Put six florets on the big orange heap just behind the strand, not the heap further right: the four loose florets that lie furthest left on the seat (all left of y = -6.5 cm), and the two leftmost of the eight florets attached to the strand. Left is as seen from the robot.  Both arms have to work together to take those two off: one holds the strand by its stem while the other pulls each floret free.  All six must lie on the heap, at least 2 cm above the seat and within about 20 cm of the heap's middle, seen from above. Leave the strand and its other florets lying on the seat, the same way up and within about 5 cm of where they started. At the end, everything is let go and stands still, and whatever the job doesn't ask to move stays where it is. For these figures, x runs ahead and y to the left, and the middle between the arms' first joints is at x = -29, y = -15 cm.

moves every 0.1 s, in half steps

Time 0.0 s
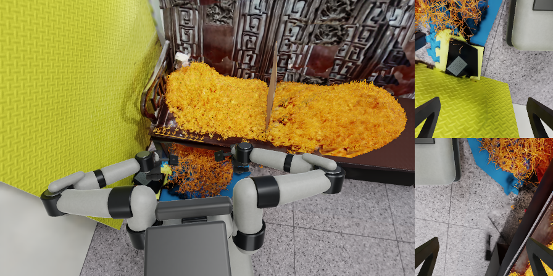C560 R532765366502600499494501600089e588676318 L438766359499600500509500400089e389678303

R475508516503500508460 L498508520506490498460
R453516534509502515460 L495514540512478499460
R447518536509502517460 L497518542512476499460
R447522532507504517478 L499522538510478497477
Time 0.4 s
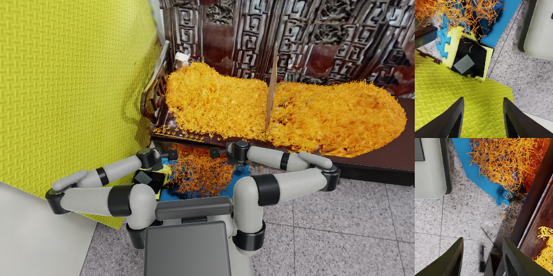C560 R525766371494600504495495600037e587681321 L437767366499600508522508403037e389682305

R445522538507504517494e481532533 L499522544512476495494e504530522
R447518536507504515500e482526531 L495520540512478495500e507524519
R445514536509502515500 L495516542512478495500
R441516540509502519500 L494514550514474495500
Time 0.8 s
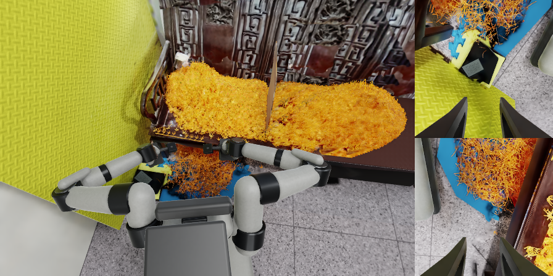C560 R514769379483598511497489599034e584687326 L436770376500598518537517409033e390689308

R447518536507504517500 L497522538508478495500
R449520534507504517500 L499526534509478493500
R443518538509504519500 L497522542513476493500
R447518536507504517500 L495520540511478493500e509540511
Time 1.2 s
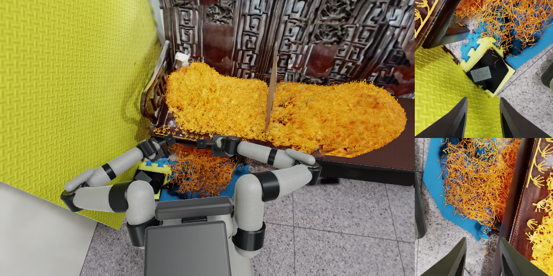C560 R503772386472594517500482598034e581696330 L435773384500596526552522418033e391698311

R445518532505502516500 L499524534509478491500e511538509
R441518538507502519500 L496518546513476491500
R449516538509504517500 L501516544513478491500
R447518534507504517500 L501522536509480489500
